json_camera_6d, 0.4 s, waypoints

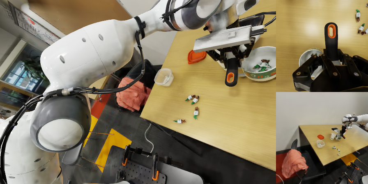R 347 -102 487, 57 63 53, -65 -5 76, 36. Camera 636, -67 -45 -59
{"arm": {"position": [0.347, -0.102, 0.487], "rotation": [-0.501, 0.776, -0.383, -0.652, -0.047, 0.757], "gripper": 0.036}}

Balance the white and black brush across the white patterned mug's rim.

{"arm": {"position": [0.389, -0.084, 0.485], "rotation": [-0.699, 0.707, -0.106, -0.472, -0.345, 0.811], "gripper": 0.000}}
